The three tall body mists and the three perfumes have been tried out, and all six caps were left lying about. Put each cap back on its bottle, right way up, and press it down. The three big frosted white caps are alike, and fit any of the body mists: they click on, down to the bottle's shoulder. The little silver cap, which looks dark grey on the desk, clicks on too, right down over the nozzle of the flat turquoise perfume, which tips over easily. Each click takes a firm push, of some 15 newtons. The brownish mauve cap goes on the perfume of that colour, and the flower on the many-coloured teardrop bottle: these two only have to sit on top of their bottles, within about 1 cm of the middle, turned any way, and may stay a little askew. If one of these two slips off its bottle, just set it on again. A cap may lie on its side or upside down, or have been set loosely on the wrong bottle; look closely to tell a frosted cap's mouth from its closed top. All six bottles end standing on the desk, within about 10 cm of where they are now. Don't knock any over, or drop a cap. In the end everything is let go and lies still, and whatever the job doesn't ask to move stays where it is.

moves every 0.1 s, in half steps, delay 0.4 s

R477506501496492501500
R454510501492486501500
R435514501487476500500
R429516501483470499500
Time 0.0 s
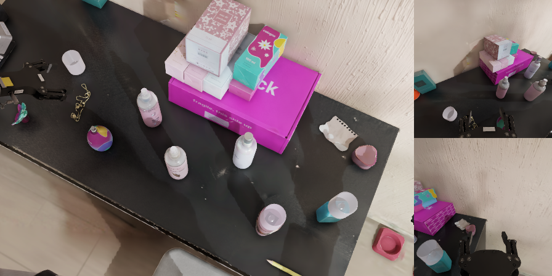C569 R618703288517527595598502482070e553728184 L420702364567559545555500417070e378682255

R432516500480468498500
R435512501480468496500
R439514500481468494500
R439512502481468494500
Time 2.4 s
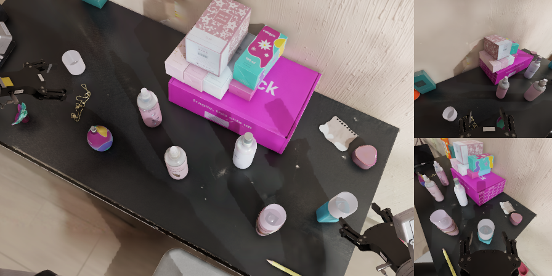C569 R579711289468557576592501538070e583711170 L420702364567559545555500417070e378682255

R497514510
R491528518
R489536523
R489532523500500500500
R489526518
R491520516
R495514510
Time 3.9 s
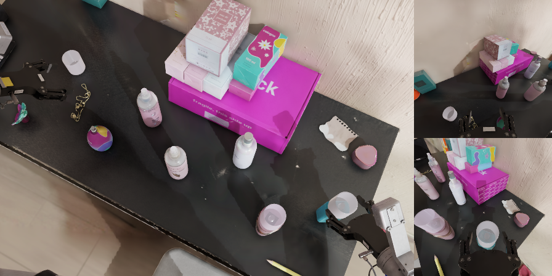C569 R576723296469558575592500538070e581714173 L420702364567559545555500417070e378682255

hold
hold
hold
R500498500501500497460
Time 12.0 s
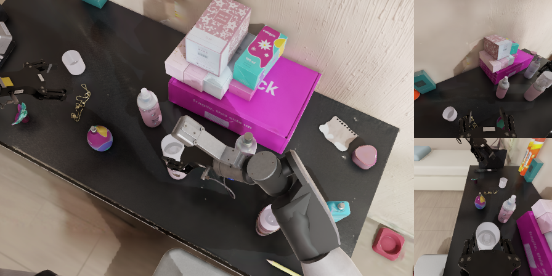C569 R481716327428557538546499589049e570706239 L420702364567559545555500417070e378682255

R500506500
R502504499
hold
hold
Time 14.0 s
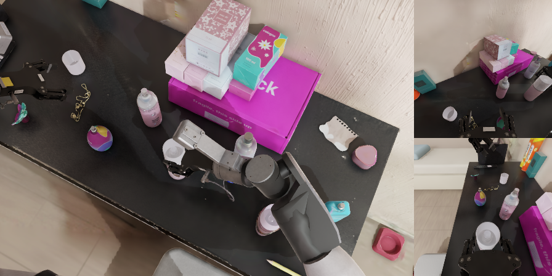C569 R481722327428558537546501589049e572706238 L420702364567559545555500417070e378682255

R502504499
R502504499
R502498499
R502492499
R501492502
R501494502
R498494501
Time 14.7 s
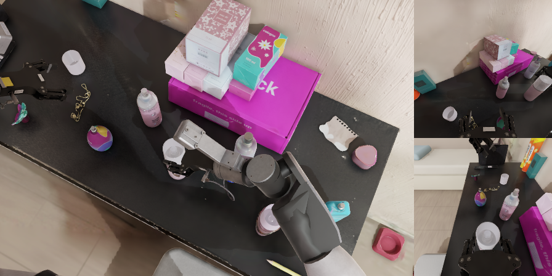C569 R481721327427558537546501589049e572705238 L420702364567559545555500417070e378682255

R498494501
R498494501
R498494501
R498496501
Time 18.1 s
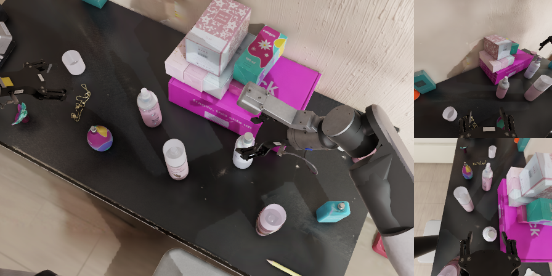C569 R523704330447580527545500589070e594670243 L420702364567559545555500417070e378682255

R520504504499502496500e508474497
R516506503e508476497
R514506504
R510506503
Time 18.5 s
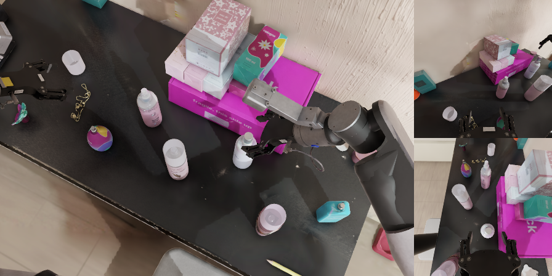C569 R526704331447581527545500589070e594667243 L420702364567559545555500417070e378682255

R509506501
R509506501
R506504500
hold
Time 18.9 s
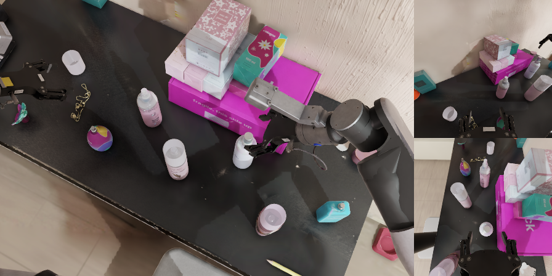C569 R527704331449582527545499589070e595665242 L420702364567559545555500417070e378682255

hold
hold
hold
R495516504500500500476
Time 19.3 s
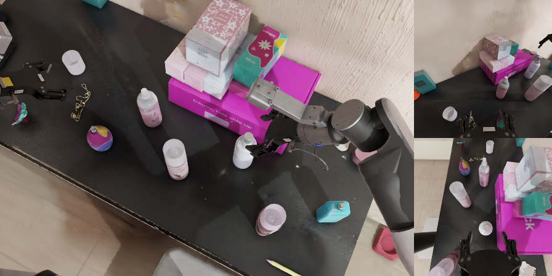C569 R528704331449582527546500589070e595665242 L420702364567559545555500417070e378682255

R489530506500500500476
R485540505498500501484
R484536503
R487530505
R489526504
R492518503
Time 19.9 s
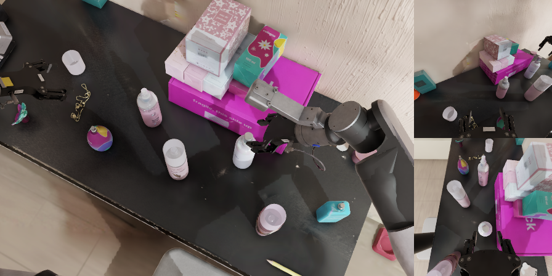C569 R527709332449582527546500589047e594667243 L420702364567559545555500417070e378682255

R494514502
R494512502
R492514503
R492514503
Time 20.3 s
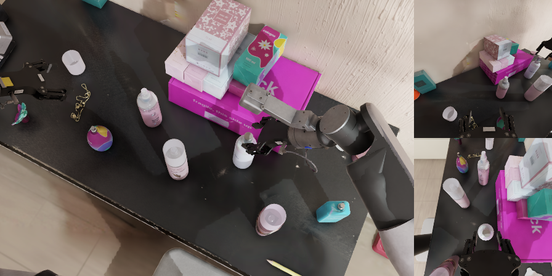C569 R525714333449582526547501589047e593670243 L420702364567559545555500417070e378682255

R492516503
R494512502
R496506499
hold
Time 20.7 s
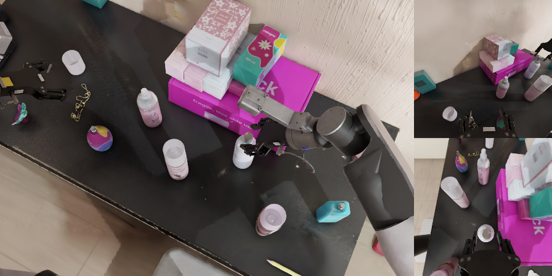C569 R524716333449582526547500589047e593671244 L420702364567559545555500417070e378682255

hold
hold
hold
hold
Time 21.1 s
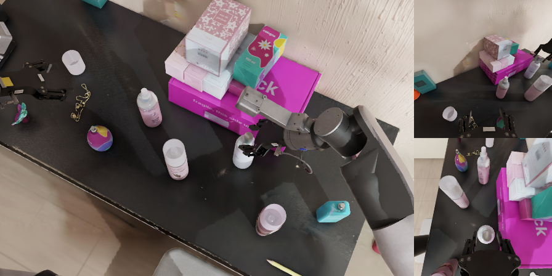C569 R524718334449582526547501588047e592672244 L420702364567559545555500417070e378682255

hold
R498500501500500500460
R498500501500500500460
R498500501500500500466
R500500500500500500481
R500500500500500500481
R500500500500500500481
hold
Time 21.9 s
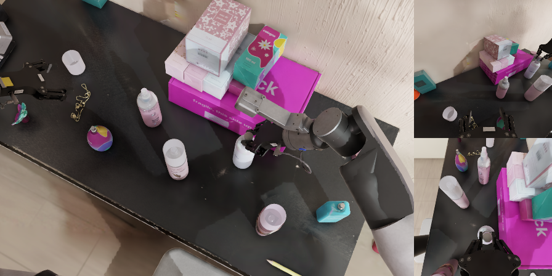C569 R524718334449582526546500589020e592672244 L420702364567559545555500417070e378682255

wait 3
R500492500
R500484500
R500472500
R500466500
R500468500
R501472502
R501484502
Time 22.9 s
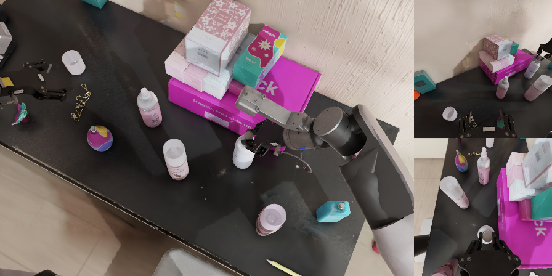C569 R524716333449582526546501589020e592671244 L420702364567559545555500417070e378682255

R501492502
hold
hold
R514490487500502500490
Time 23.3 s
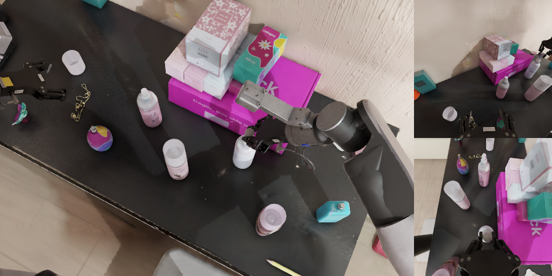C569 R524711333449582526546500589020e592668244 L420702364567559545555500417070e378682255

R531482475
R551490464500506500490
R560500459500510500490
R562510453500510500490
R540508469500506500490
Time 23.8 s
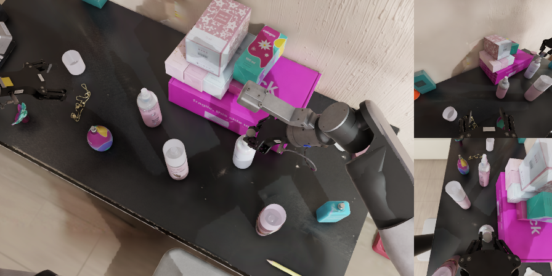C569 R526709331449582526547501588020e595668242 L420702364567559545555500417070e378682255

R540508469500508500490
R548508461500510500490
R562512453500514500490
R540510469500508500490
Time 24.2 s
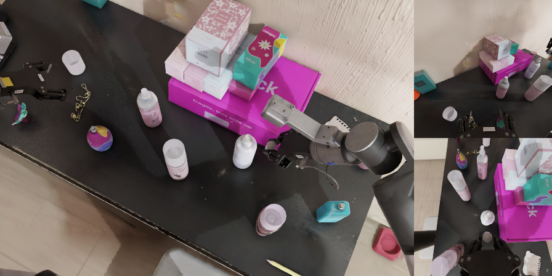C569 R537710324451582530552500586020e602669231 L420702364567559545555500417070e378682255

R540510469498508501490
R548510462498510501490
R563512455500514500490
R538510470500510500490
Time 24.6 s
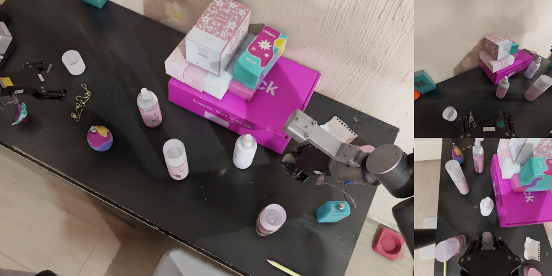C569 R546711317453582533558500582020e607671221 L420702364567559545555500417070e378682255

R538510468500508500490
R548510461500510500490e515490438
R565514455500514500490
R542510469499508498490
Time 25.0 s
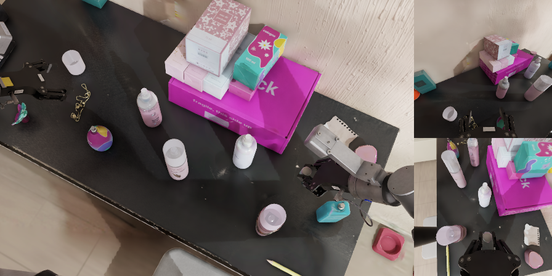C569 R555713310456582536563500577020e611671211 L420702364567559545555500417070e378682255

R538510468498508501490
R541508465500508500490
R549512464499510498490
R538510470500506500490
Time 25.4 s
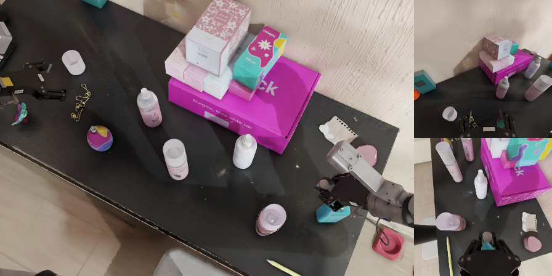C569 R565715303458582539569500573020e613670200 L420702364567559545555500417070e378682255

R525506479
R520506483498504501490
R516504484
R516504486
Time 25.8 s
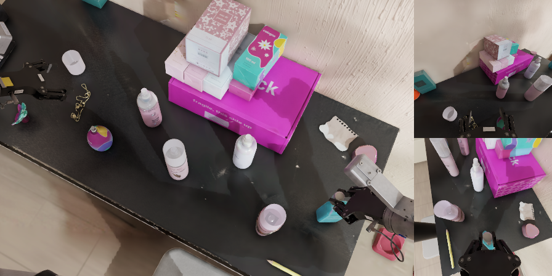C569 R572716297460582541572500570020e613668192 L420702364567559545555500417070e378682255

R514502487
R513504489
R513504489500502500490
R513506489
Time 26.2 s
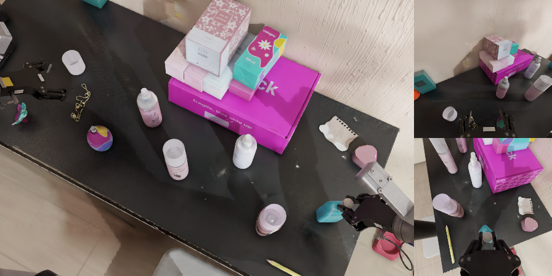C569 R576717294460582542573501568020e613667188 L420702364567559545555500417070e378682255

R513504489500502500490
R508502493
R503502495
hold
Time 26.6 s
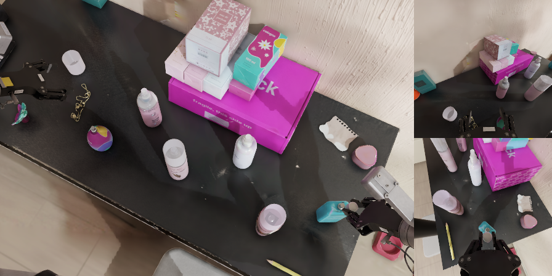C569 R578717293460582542573501568020e613667185 L420702364567559545555500417070e378682255

hold
hold
hold
hold
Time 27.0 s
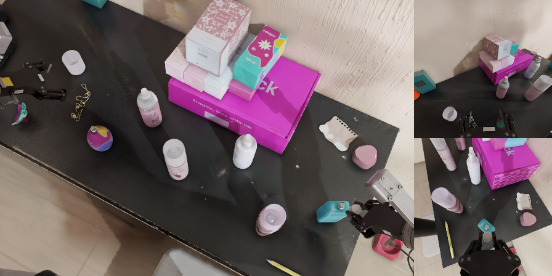C569 R579717292461582542574501568020e613667184 L420702364567559545555500417070e378682255

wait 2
R494502508
R488502515
R486502515
R493502511
R495504510
R495508510501502497490
R492510509
R489510506
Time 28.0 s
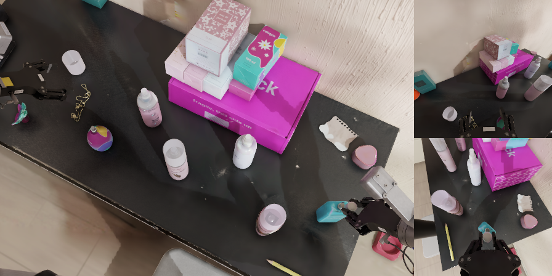C569 R577718294460582542574501568020e613667186 L420702364567559545555500417070e378682255

R491508505
R496506501
R500504500
hold
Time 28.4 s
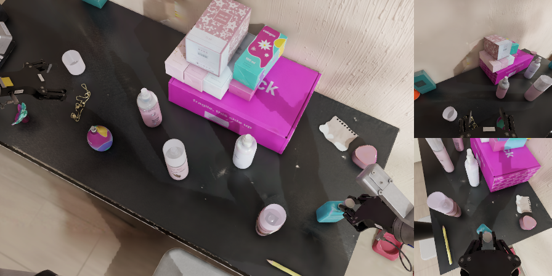C569 R576719296462582543574499567020e613668187 L420702364567559545555500417070e378682255

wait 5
R500506500
R500512500499498503490
R500512500
R500512500
R500512500
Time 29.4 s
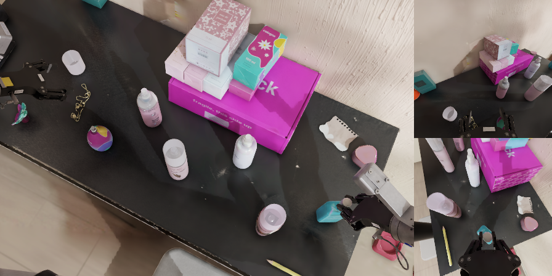C569 R576720296462582543574500567020e613669188 L420702364567559545555500417070e378682255

R500512500
R500512500
R500514500
R500512500
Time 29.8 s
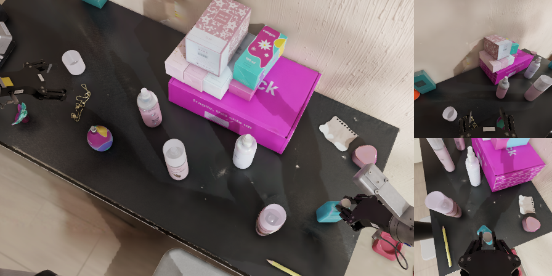C569 R576722296460582542574501568020e613669188 L420702364567559545555500417070e378682255

R499506498
R500502500
hold
hold
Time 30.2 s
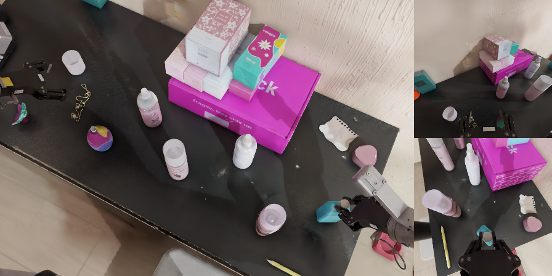C569 R576724296460582542574501568020e613670188 L420702364567559545555500417070e378682255

R498502501
R498504501501500497490
R499512496
R499516492498502501490
R501520491
R501522489494502500490
R501526485492502501490
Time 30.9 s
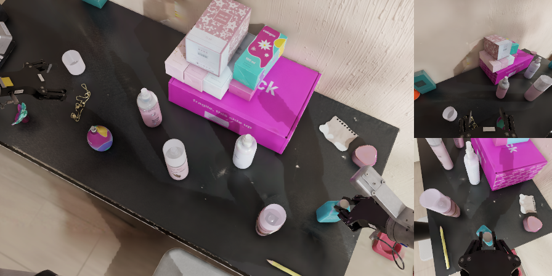C569 R575725296461582543574500568020e613670188 L420702364567559545555500417070e378682255

R501532485492502501490
R501530485492500501490
R500500500500500500490
hold
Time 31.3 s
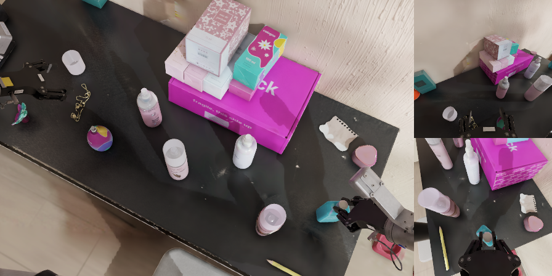C569 R576727296461582543574500567020e613670188 L420702364567559545555500417070e378682255

hold
hold
R501496497
R501488497
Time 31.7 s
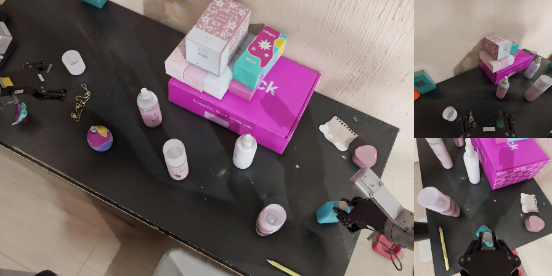C569 R576727296461582543574500567020e613670188 L420702364567559545555500417070e378682255

R499490498
R499492503
R499492503
R501492502
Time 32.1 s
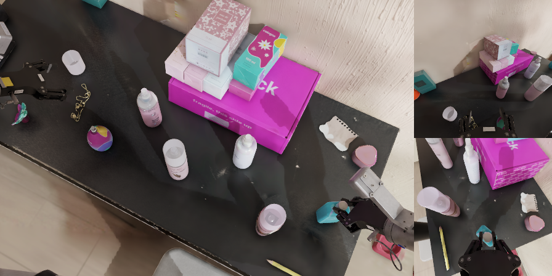C569 R576727295461582542574501567020e613670188 L420702364567559545555500417070e378682255

R501492502
R501492502
R499494503
hold
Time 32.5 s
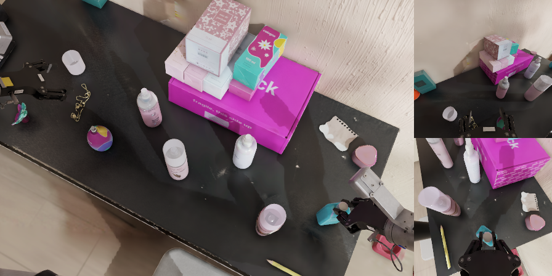C569 R576727295461582542574501567020e613670188 L420702364567559545555500417070e378682255

hold
hold
hold
R500506500500500500540
